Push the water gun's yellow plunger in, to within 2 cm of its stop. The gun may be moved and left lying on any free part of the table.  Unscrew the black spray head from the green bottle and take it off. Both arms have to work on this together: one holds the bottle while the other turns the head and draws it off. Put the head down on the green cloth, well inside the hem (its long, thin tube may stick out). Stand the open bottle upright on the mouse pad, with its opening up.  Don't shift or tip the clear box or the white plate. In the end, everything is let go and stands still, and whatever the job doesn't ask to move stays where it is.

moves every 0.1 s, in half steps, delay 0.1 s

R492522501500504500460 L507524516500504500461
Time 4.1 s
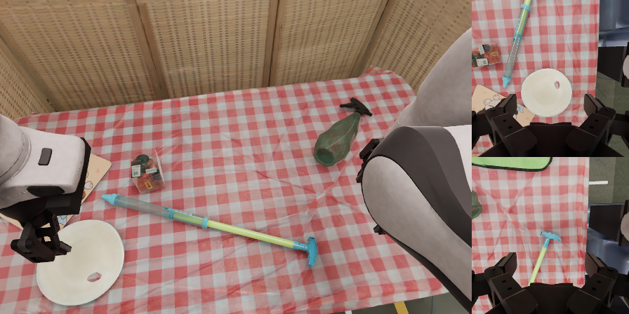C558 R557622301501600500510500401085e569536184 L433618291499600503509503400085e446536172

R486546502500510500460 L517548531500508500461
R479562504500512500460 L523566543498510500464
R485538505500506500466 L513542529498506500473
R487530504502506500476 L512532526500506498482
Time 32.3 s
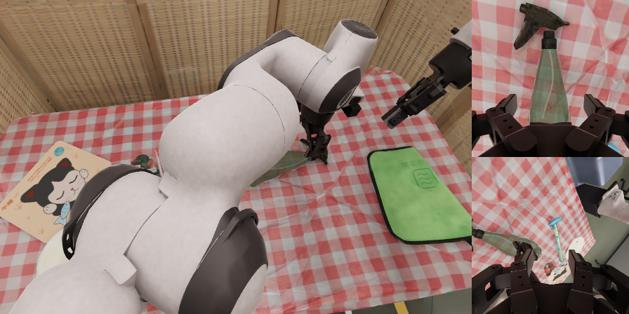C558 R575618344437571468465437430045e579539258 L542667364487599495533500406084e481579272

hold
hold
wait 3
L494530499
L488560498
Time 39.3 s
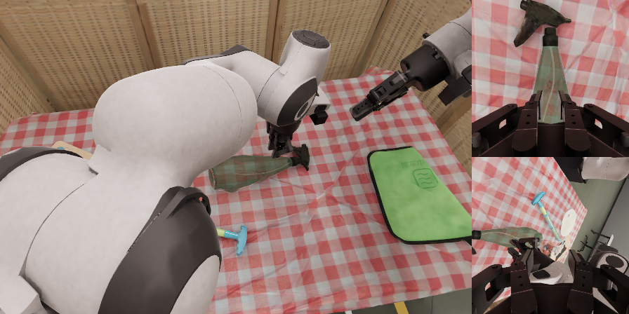C558 R560618349424559472457422453045e578540260 L524669360490599495532499405025e470563268

L492528501499500504540
L495536503500500500540
L494540501502500500539
L496542499502500500531
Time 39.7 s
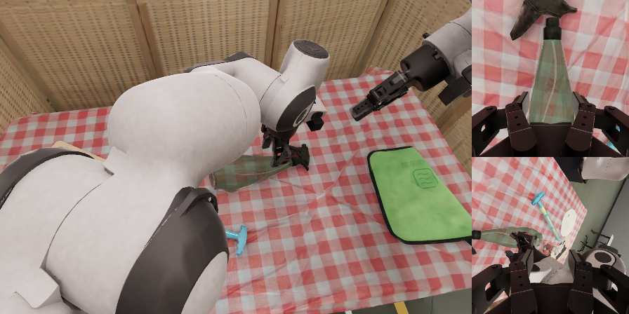C558 R560618349424559472457422453045e578540260 L522675359488599495533499405058e471565270

L494540499502500500522
L496530501500500500514
L496522501500500502505
L498516502
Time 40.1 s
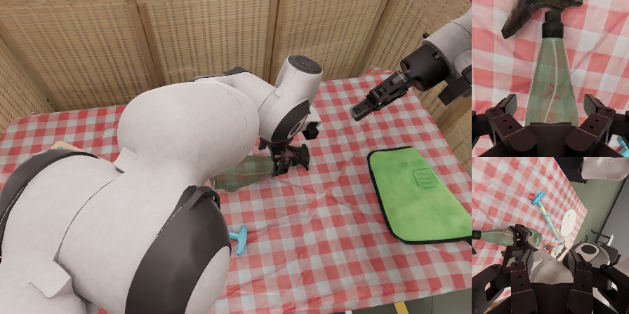C558 R560618349424559472457422453045e578540260 L521683359488599495533499406085e471568271

L500518502
L499516504
L497514504
L497512504
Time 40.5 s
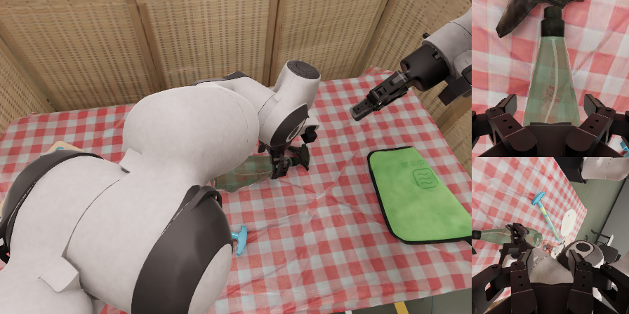C558 R560618349424559472457422453045e578540260 L521686359488599494533499406085e472569272

L498514502
L500514502
L500508502502500500460
L500502502502500500460
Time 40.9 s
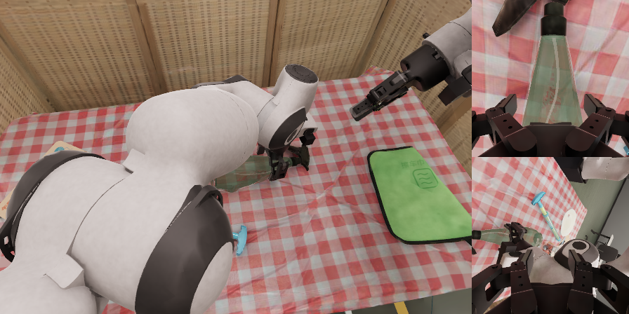C558 R560618349424559472457422453045e578540260 L521688359488599494533499406083e472570272

L498500502502502500460
L498500500500502502460
L498500502500500502460
L500504502500500502460
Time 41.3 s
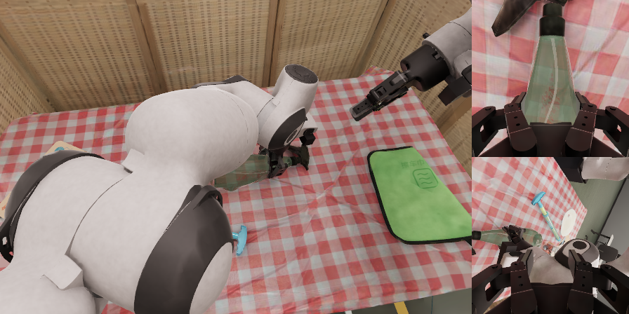C558 R560618349424559472457422453045e578540260 L521688359488599495532499405055e472570272

L500504500500500500460
L500504500502500500460
L500504500502500500460
L500504500
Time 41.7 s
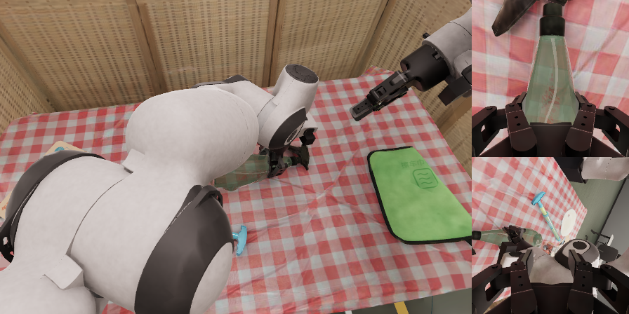C558 R560618349424559472457422453045e578540260 L521688359487599495532499405054e472570272

L500504502
L500504502
L500504502
L500504502
L500504500
L500504500
L500504502
L500504502
L500504502
L500504500
hold
L500474502
L500444502
L498438500
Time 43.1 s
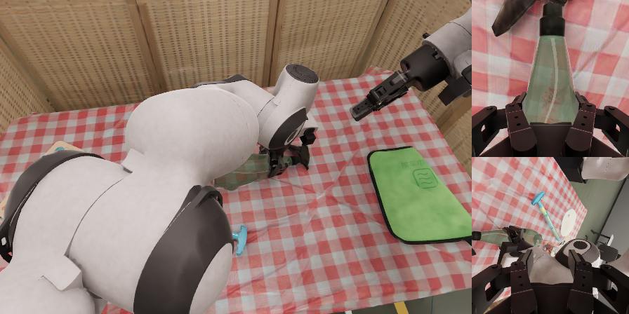C558 R560618349424559472457422453045e578540260 L521686359487599496532500405054e472569272

L497436493
L495442493498500498490
L495442495
R471502501493508503500 L479438492499502492490
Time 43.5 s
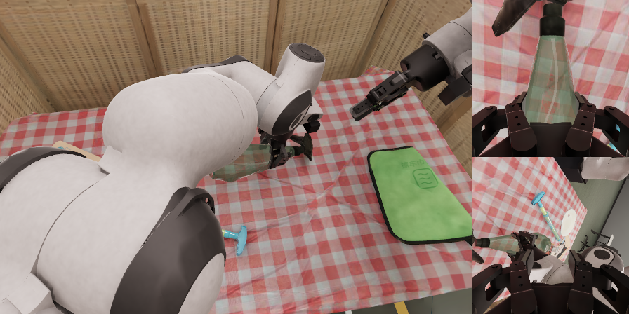C558 R560618349424559472457422453045e578539260 L520673359488599496533500405054e469562268

R442502504489516506500 L468446488502504488490
R432502506488516508500 L460448487502504486490
R438502505491516506500 L452454482503506484490
R446498507488516508500 L451466479503508480490
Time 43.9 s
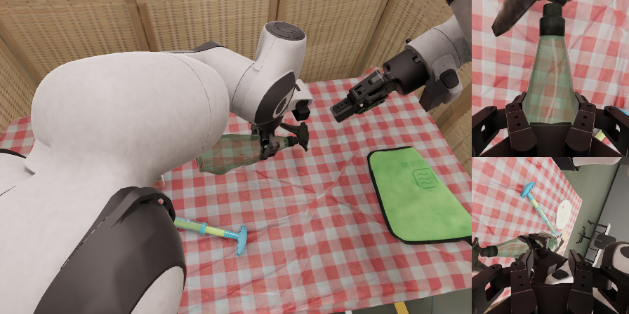C558 R549619349419554475457418463045e576538259 L513662358495600498530499405054e462553262

R442500506488516508500 L441472477506506477490
R460500505493510505500 L460478485505504485490
R460502505493510503500 L464476484503504484490
R453500504491514505500 L463476481503506480490
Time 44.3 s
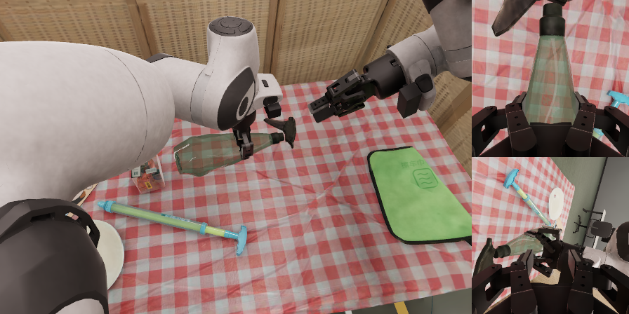C558 R539619350415549479457414473045e574538257 L503656354508600501526499404054e454544254

R436502505491516506500 L435472478506506477490
R457502505493510505500 L450478483505504485490
R463502504493508505500 L468478484503506484490
R459504505493512505500 L466476484503508480490
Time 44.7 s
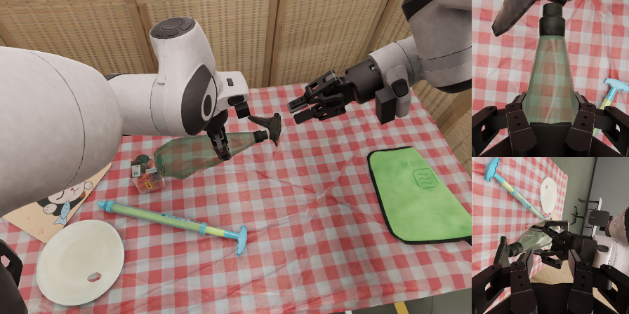C558 R529619351412545483458411482045e571536256 L492652351521598503523498403054e448538247

R441510502493512505500 L436470481506506479490
R455506500496508501500 L452476483505504485490
R471504501 L478482486504504487490
R479506502 L484486489502506488490
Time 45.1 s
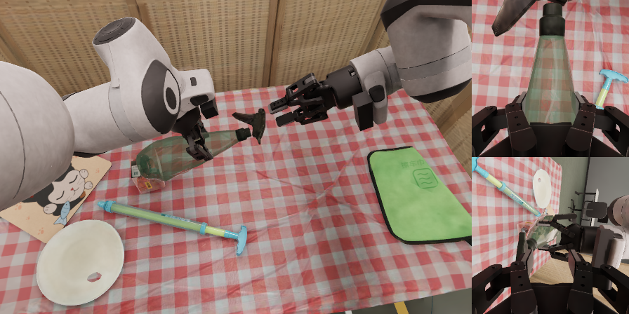C558 R520621351410543487459410488045e569536255 L482648348533594505519499402054e444535241

R472510499 L468484488502504488490
R473510501 L473484489502504490490
R484506501500502502500 L489486494503502492490
R489504502 L491490492501502494490
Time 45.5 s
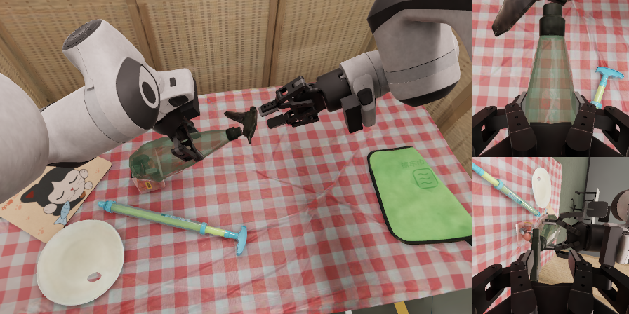C558 R515623350410543487459410488045e568536255 L477645347540592506517499401054e443534238

R487504502 L489490494501502494490
R486504502 L487490494501502494490
R486506502 L489490494501502494490
R489504502 L491490494
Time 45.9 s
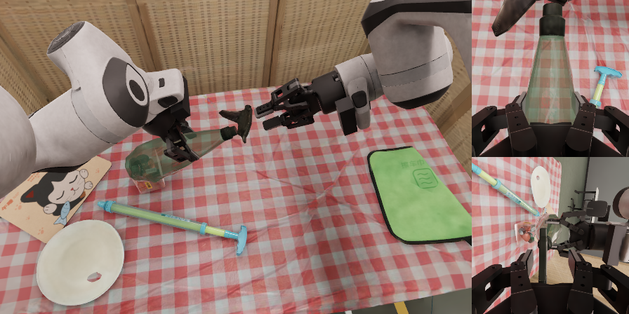C558 R513624350410542487459410488045e568536255 L475644346543590506516499401054e442533237

R493502503 L494492497501502496490
R495500503 L498494498
R497500504 L502494498
L502494498
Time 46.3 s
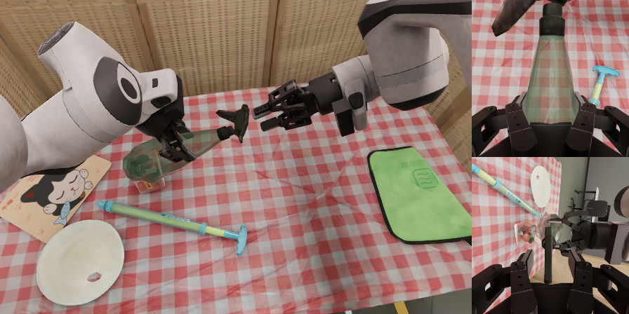C558 R512624350410542487459410488045e568536255 L473644345545589506515499401054e442533236

L502494498
L502496498
hold
hold
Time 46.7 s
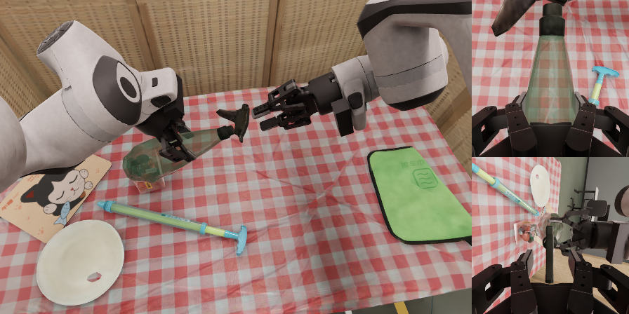C558 R511624350410542487459409488045e567536255 L474643345545589506515499401054e442533236

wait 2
R484508501500500502487
R469516501500500502487
R465520502502500500490
R473514501
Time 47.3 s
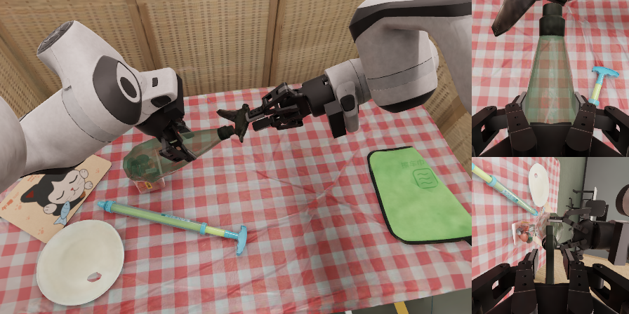C558 R507627350410541487460409488032e567537257 L474643345545589506515499401054e442533236

R484506499
R487506496
R486508498
R486508498
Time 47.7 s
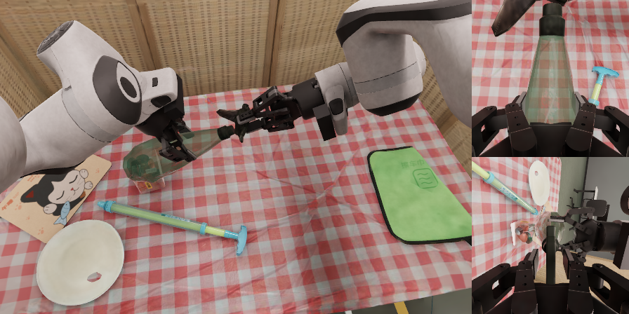C558 R504628350410541488460409488032e566537257 L474643345545589506515499401054e442533236

R486506498
R486506498
R490504498
R496504499500500500468
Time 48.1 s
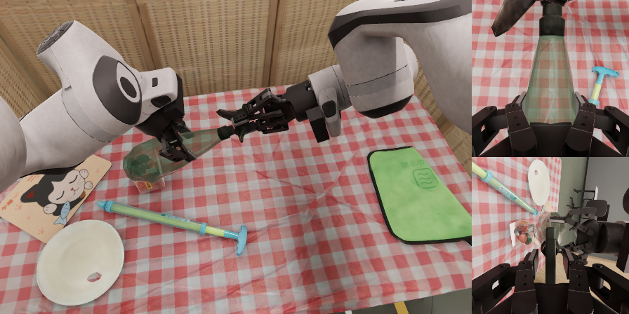C558 R501629350410541488460409488032e565537258 L474643345545589506515499401054e442533236

R500502498500500500468
R502500500500500500472
R502500500500500500481
R500500500500500500489
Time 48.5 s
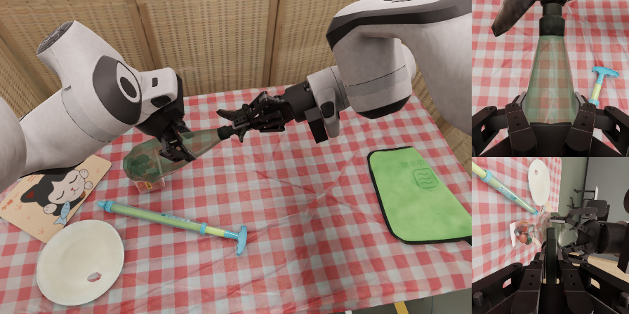C558 R501630350410541488460409488011e565537258 L474643345545589506515499401054e442533236

R500500500500500500489
R500500500500500500489
R500500500
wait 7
R502500500544480506490
R502498498581462510490
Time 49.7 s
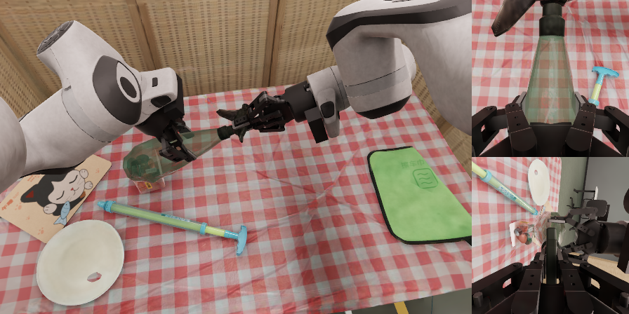C558 R501630350410541488461410481011e565537258 L474643345545589506515499401054e442533236

R504500499557474508490
R504500501557474508490
R504500501583462513490
R504500501556476508490
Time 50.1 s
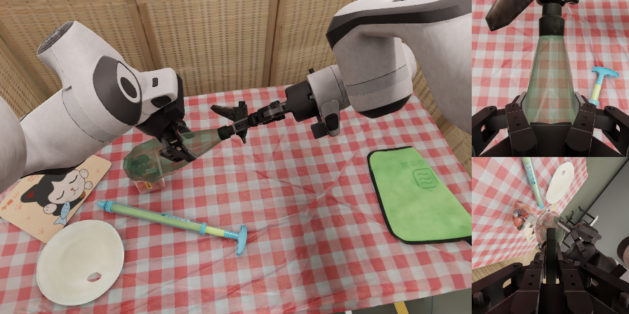C558 R501629350410542487479432430011e565537258 L474643345545589506515499401054e442533236

R504500501557474508490
R504500501583464513490
R506500503555476510490
R506500503559474508490
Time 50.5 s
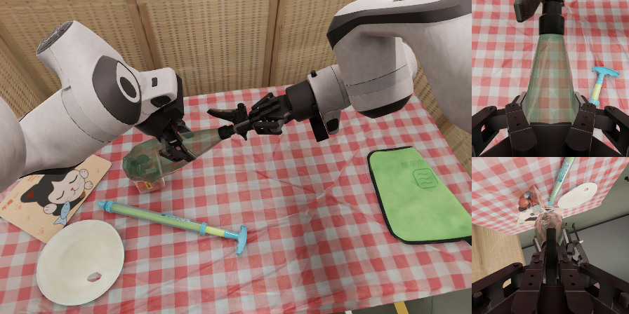C558 R501629350410541487502473404011e565537258 L473643345545589506515499401054e442533236

R504500503583462511490
R502502502556476508490
R504502503557474508490
R502500502583464513490
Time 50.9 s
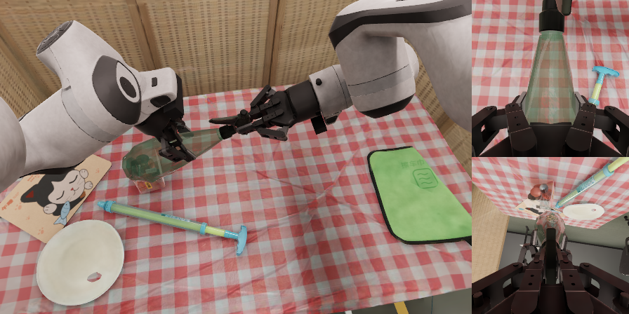C558 R502629350410542487524521405011e566537258 L473643345545589506515499401054e442533236

R501500504555476510490
R501500504557476510490
R501498504583464513490
R499498504557476508490
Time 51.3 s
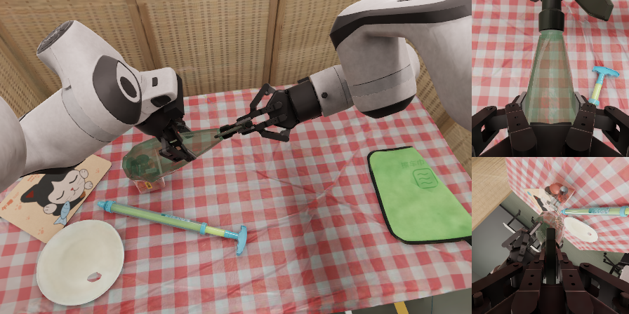C558 R502629350410541487540567437011e566537258 L474643345545589506515499401054e442533236

R501498504559474508490
R501498504583464513490
R501498504555476510490
R505494505516494503490
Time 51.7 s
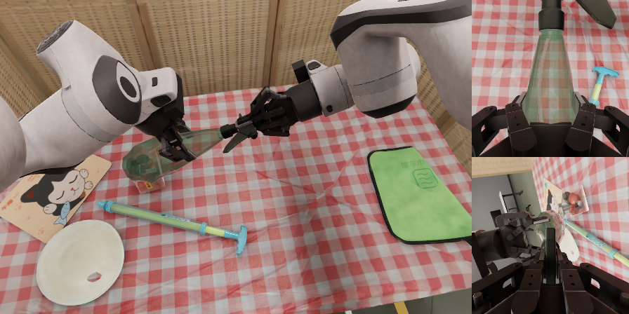C558 R502629349410542487543589486011e567537258 L474643345545589506515499401054e442533236

R509492508
R511490508
R507492507
R501496504
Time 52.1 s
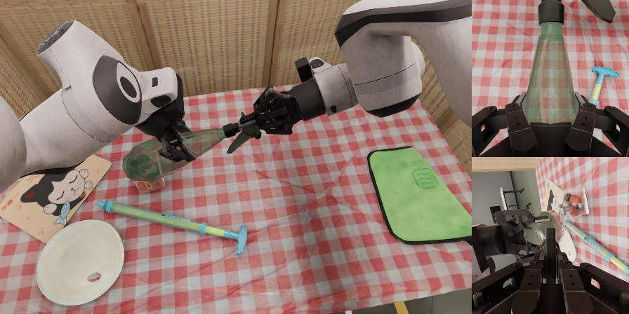C558 R504629350410542487543590490011e567537257 L474643345545589506515499401054e442533236

R498498502
L499496504
L501498504
hold
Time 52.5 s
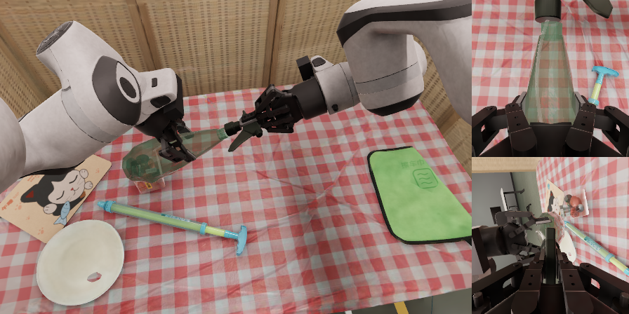C558 R505628350410542487543590490011e567537257 L474643345545589506515499401054e442533235

hold
hold
hold
hold
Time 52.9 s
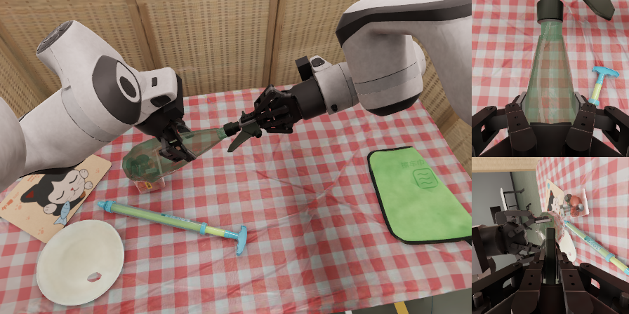C558 R504628350410542487543590490011e567537257 L474643345545589506515499401054e442533236

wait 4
R527494497
R556490494
R579490491
R581494492 L491500503
R558498494 L494500501
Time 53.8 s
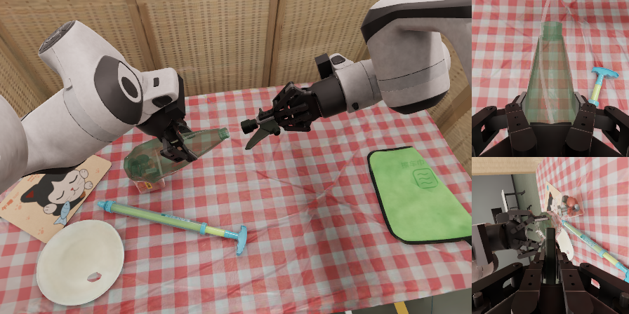C558 R515626350410541488543590490011e570536256 L474643345545589506515499401054e442533236

R557496502
R566496507
R567496510
R565492513
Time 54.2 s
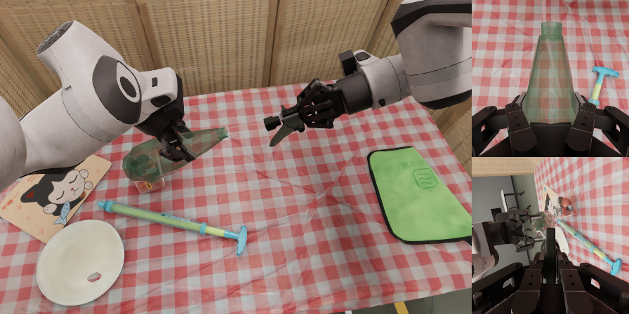C558 R528625352410542489543590490011e573537257 L474643345545589506515499401054e442533236

R560490519
R561486521
R566482516
R567480512
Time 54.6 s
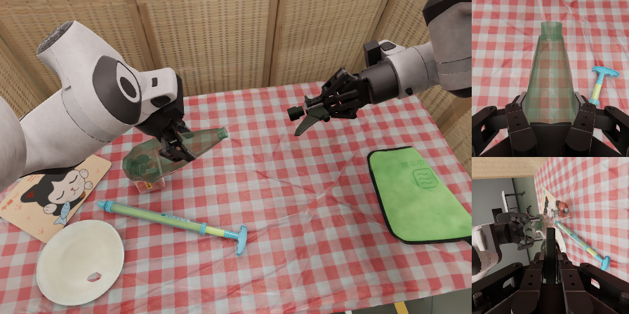C558 R540622357410541488543590490011e577540260 L474643345545589506515499401054e442533236

R567478510498500500490
R567498500498504500490 L474488499503496492490
R563518489500506500490 L445476501507492483490
R562530484502504500490 L427470497510492477490
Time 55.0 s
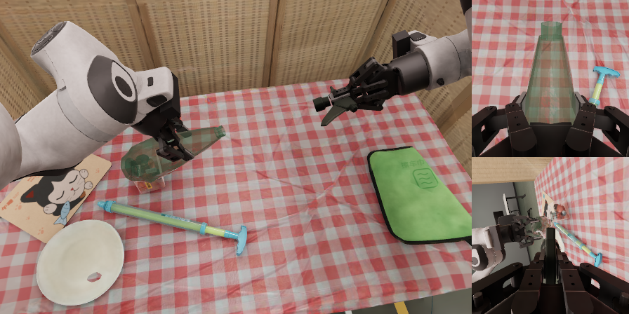C558 R553620359409541491542590489011e580541262 L470642346548588509517500401054e441533235

R541520487 L458482497507496485490
R541520487500504498490 L470486499504496487490
R547524484502506498490 L459482501507492483490
R563534479502508498490 L429476500510490477490
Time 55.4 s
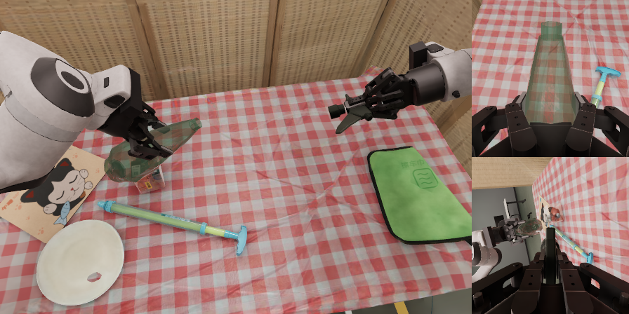C558 R562624358409542495542590489011e583542262 L459638345557581516522503403054e439531231

R544524481 L450484495507496485490
R537522486502504498490 L465488500505496485490
R543526487502506498490 L456486507507492481490
R563534479502510498490 L426486503510492477490
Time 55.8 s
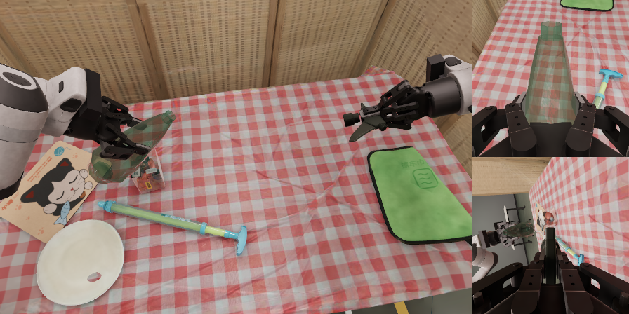C558 R571629356409542501542590488011e586542262 L448634345565573523528505404054e436531230

R544524481 L447492499507496485490
R537520486502504500490 L463494504505496485490
R541524487502504500490 L458492507507492481490
R562534480502508500490 L426494503510490477490
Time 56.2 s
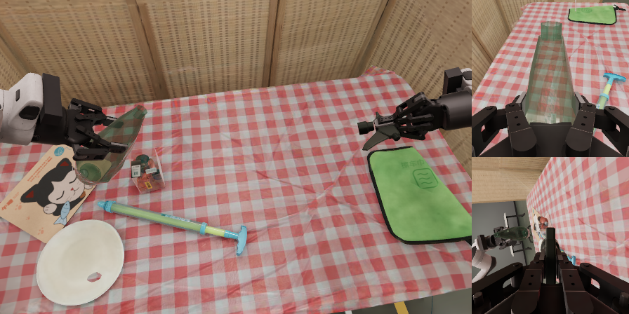C558 R581634354410543506542590488011e589543261 L436632345572563530534506406054e432532231

R546524484 L447496501507494485490
R537520486502504500490 L460496505507496485490
R541522489502506498490 L454496508509494481490
R560534482502510498490 L424500503510492475490
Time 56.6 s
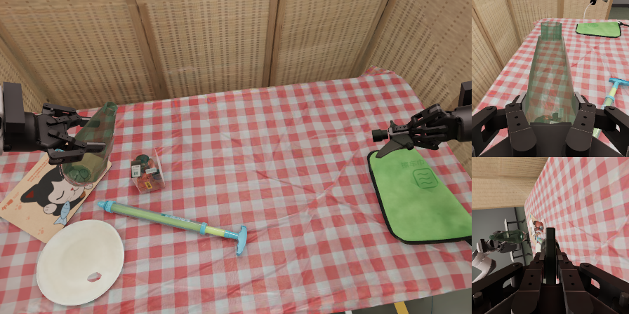C558 R591639352410543512541590487011e592545262 L425632345577552537540507408054e427534234

R542524483 L447500499507494485490
R537522486502504500490 L460494507506494487490
R543522487502504500490 L456490509507492483490
R562532482502508500490 L425496501510492475490
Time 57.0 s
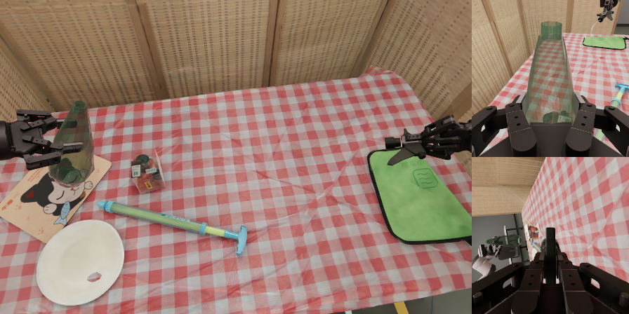C558 R600645349412543517541590486011e596547263 L413631345580540544546506411054e420537238

R544522483502506502490 L445502499509496483490
R535520488502504500490 L456498507507496485490
R541522489502506500490 L454492510507492483490
R560534482502508500490 L424494505510490477490
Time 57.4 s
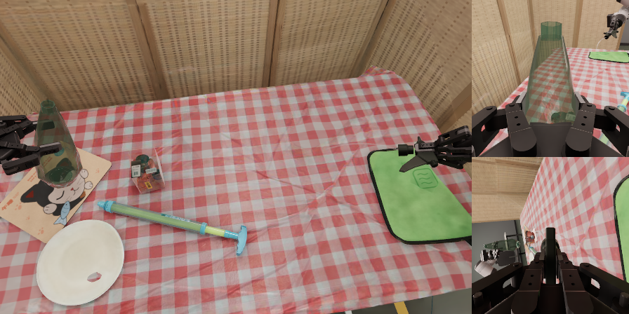C558 R609650348413543523541590485011e600550264 L401631345582528550551505414054e413541242

R544524481504506503490 L443502498507494485490
R535522488502504500490 L457498505507496485490
R536528490502504500490 L452492510509494483490
R551542485502506500490 L424498503510490477490
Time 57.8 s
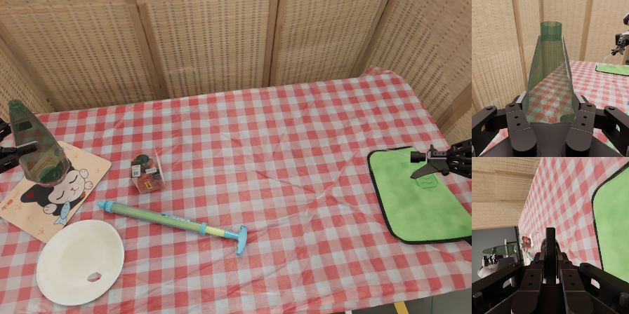C558 R619655346414543528540590485011e604553265 L389631345582515556556503417054e405547245

R537532484 L444502496507494485490
R524534488502502500490 L463514504506496487490
R519546493500502500490 L464528510506496487490
R526562490500504500490 L446546505509494483490
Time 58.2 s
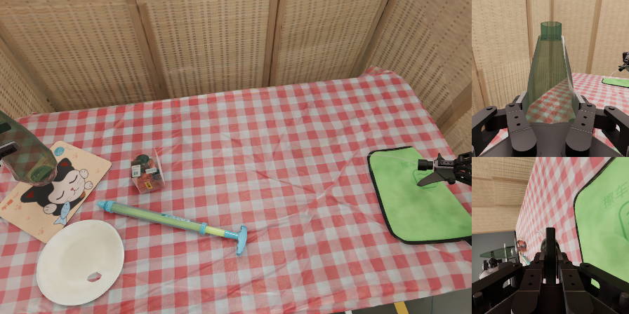C558 R626663344415543532540590484011e609558266 L378633345580503560560500420054e397554247

R518540489 L462528499506496489490
R507524495 L489518504
R498522498 L507520507
R499536496 L503536505
